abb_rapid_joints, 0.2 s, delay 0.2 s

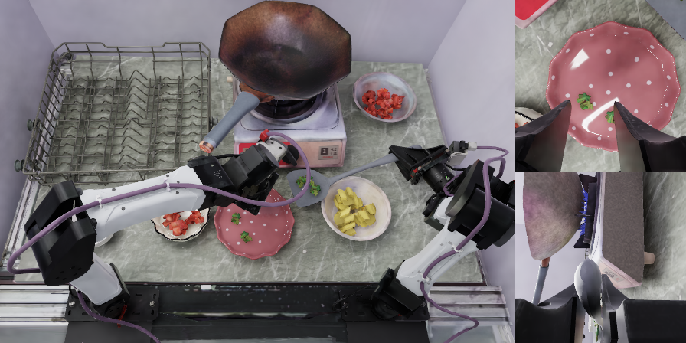R joints -37 106 27 73 -66 75, 347 -356 124, 87 48 -3, 5 -16 -99, 13. L joints -58 90 67 -35 -15 -20, 222 5 121, 50 -31 -81, -55 -83 -2, 43. Camera -179 23 956, 48 -4 -87, -1 -100 4
T_ROB_R: MoveAbsJ [-37.2,106.3,26.8,72.7,-66.2,74.8], vmax, fine, tool0;
T_ROB_R: g_MoveTo 12.5;
T_ROB_L: MoveAbsJ [-58.3,90.1,67.2,-34.7,-15.0,-19.9], vmax, fine, tool0;
T_ROB_L: g_MoveTo 42.9;

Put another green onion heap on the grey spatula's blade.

T_ROB_R: g_MoveTo 0.0;
T_ROB_L: MoveAbsJ [-56.9,84.2,51.0,-22.7,-13.6,-18.2], vmax, fine, tool0;
T_ROB_L: g_MoveTo 43.7;
